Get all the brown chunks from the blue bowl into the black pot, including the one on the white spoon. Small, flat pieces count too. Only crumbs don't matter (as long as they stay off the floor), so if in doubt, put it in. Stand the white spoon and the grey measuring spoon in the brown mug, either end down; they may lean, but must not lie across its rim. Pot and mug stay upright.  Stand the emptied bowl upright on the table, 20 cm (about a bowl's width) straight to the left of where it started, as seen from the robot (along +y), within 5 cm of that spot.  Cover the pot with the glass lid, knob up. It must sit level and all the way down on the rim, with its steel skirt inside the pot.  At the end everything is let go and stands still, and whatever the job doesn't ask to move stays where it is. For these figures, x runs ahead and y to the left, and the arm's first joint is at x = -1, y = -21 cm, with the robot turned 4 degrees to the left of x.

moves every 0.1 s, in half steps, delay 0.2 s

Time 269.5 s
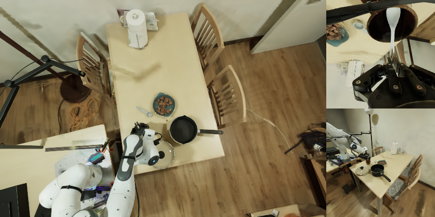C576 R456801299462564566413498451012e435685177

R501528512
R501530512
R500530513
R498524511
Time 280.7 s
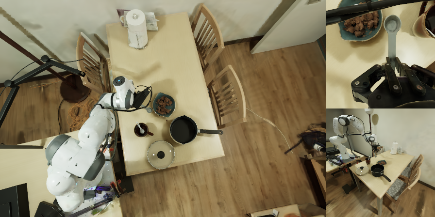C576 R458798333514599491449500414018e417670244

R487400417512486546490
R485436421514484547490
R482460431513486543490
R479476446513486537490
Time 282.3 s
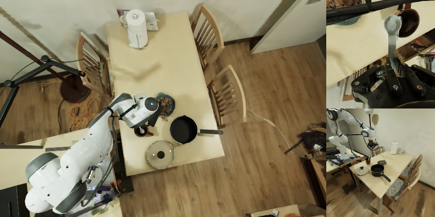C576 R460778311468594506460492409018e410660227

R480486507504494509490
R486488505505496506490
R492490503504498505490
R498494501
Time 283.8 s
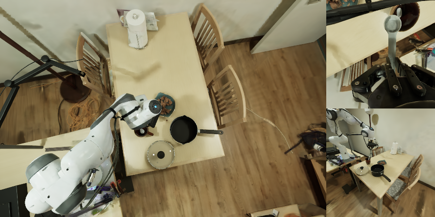C576 R456776309457590509465492406018e412661225

R513508455522490549490
R511508459523490550490
R511508459522490551490
R511508459522490551490
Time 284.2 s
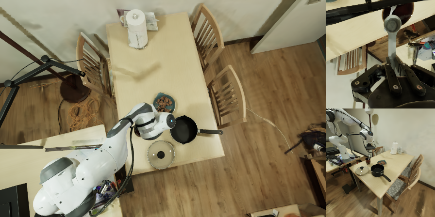C576 R457775298434574515472494404018e423666220

R513510458520490550490
R513522468517492539490
R511534479514494532490
R508554491507496520490
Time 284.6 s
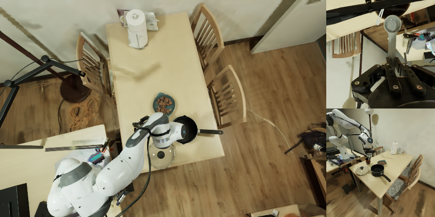C576 R458774291419557517477498403018e433673216

R505570496503496510490
R503588498499496506490
R503604498
R506614498495496496490
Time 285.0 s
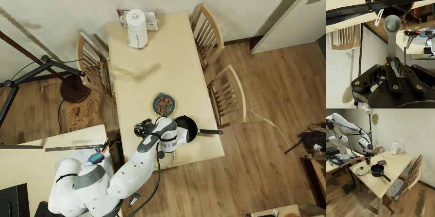C576 R458779289413546521478501403018e441681214

R506596498494496495490
R506588495494496495490
R508578494495494494490
R510574493495494494490
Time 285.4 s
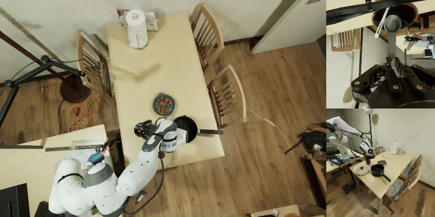C576 R458790290413544521477501403018e446687214

R507570492495494494490
R507566492495494494490
R505562494492494493490
R504558492492496493490
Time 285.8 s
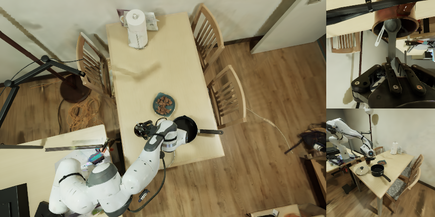C576 R458796290412543521477502403018e449690215

R504556492492496493490
R504556492494494492490
R504554492494494492490
R504550492495494494490
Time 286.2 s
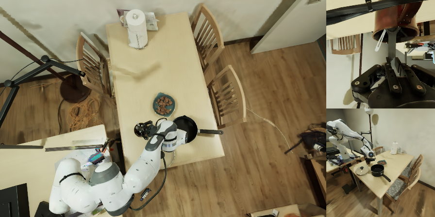C576 R458800290412543521477502403018e450692215

R503544490494494495490
R503540490492494493490
R503538490492494493490
R503536490492494493526
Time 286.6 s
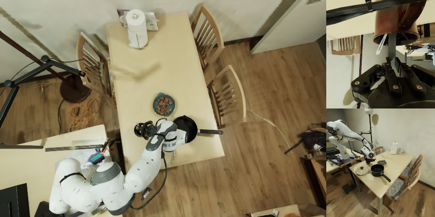C576 R459802290412543522477502403018e451694215

R503536490492494493526
R502530493494496495525
R500520497498498497516
R500510497499500498507
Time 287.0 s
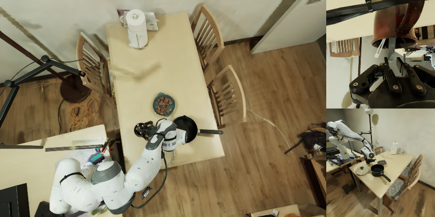C576 R459805289413546519479500402035e451694216

hold
hold
hold
hold
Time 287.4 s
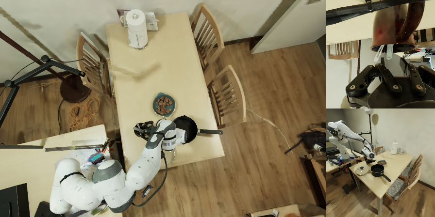C576 R459807289413546518480500402043e451695217

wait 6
R498496501
R498496501
R498496501
R498496501
R498496501
R497496500
hold
hold
hold
hold
R510464497
R524428495
R528410494495508494500
R532406496492518489500
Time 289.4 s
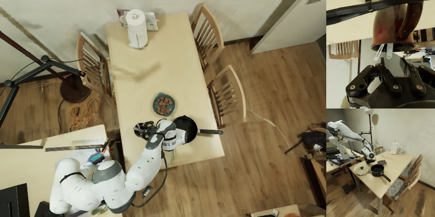C576 R460804289413547518480500402043e450693216

R523432507487530482500
R509460516484538479500
R501488532482542476500
R497500542481544475500
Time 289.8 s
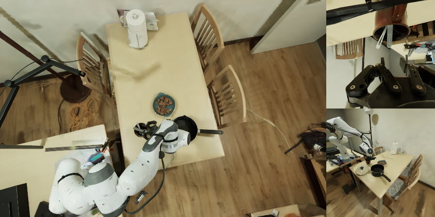C576 R466793289420555525469498405043e444684215

R498504550481544475500
R501504554479546473500
R504502558481546472494
R505502559480546470494
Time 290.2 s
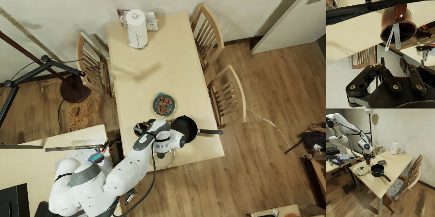C576 R466794296434567535450495414043e435675216

R506500561480546470494
R509498561480546470500
R510498563481546472500
R510498563481546472500
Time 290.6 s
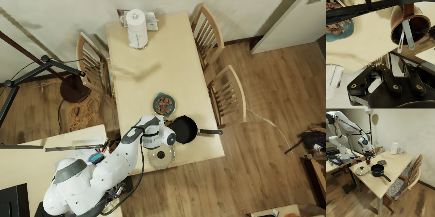C576 R467796304451578540433496426036e427669220

R511498564482546473500
R511496567484546472500
R512496569485546474495
R514498565484546472495
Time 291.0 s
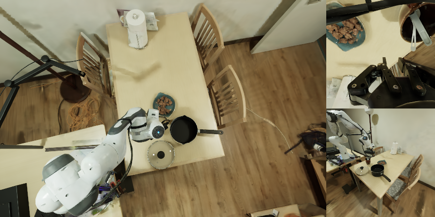C576 R469797314475588540417502444035e419664226

R516504561482544473494
R517506562482544473500
R517510562484544472500
R517514565484544472500
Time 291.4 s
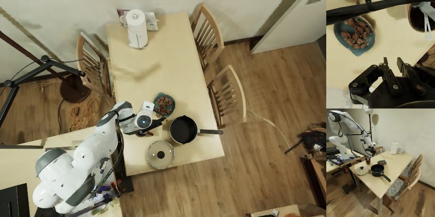C576 R471798323497594534408510463028e414664233

R518520567484544472500
R518526569485544471500
R524532575485544471500
R528542577485544471500
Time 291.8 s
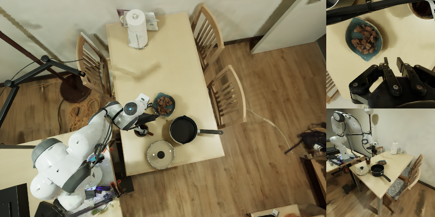C576 R471799329517596523404521482028e409666244

R532552579484544469500
R537560575481544469500
R539562571480542467500
R539558568481536469500
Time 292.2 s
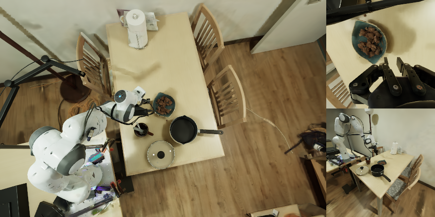C576 R471804337532594512405532501028e401671257

R539552561483530471500
R536536548487520477500
R535528539489516478500
R533522533490514480500
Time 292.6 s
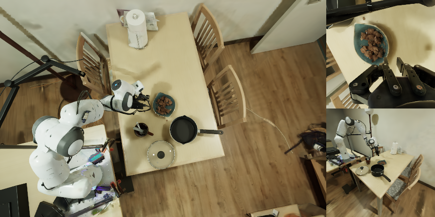C576 R472811343541591500410541513028e396678268

R529518531489514483500
R523518533489512483500
R520518533491510484500
R517520532492510483500
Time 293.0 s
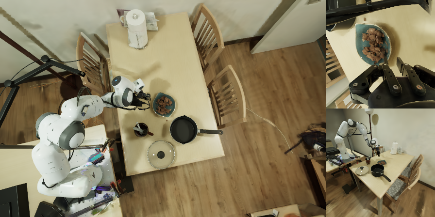C576 R475814346546589493413546518028e394684274

R516520531492510483500
R513516528492508486500
R514512525493506488500
R511506522494504489500
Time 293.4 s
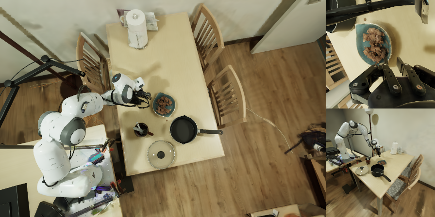C576 R476816348548587489416550521028e393688277

R512504519496502491500
R509502516497502492500
R509502516497502492500
R505504514497502492500
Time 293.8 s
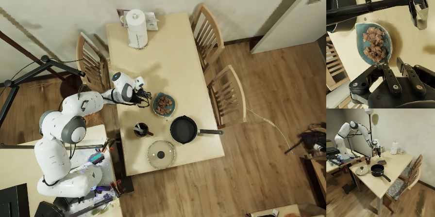C576 R476817349550586487417551522028e392690279

R503504510
R502504506
hold
R503498498
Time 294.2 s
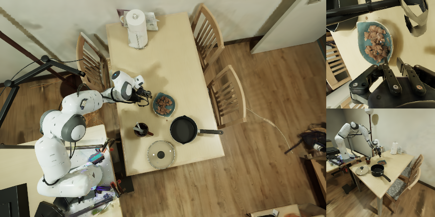C576 R477817351552584486419554522028e391692280

R502496496
R500496497
hold
R496498498
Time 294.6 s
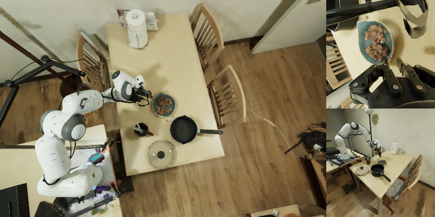C576 R478817351553584485419555522028e391693281

R496498498
R496498498
R496498498
hold
R499524483501492502500
R501550469501486502500
R502562463501484502500
R511572464501486502500
R520576470503488500500
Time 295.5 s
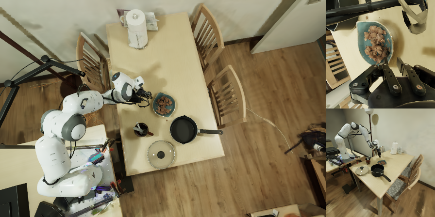C576 R477821348553584487418555518028e391694281

R528568484503490500500
R534562492504494499500
R534556499504496499500
R536552505504496499500
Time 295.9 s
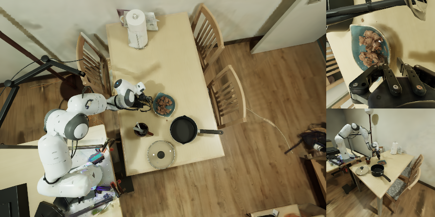C576 R479831343553584488417554515028e393697283

R528538511
R521528514
R512520516
R508514517
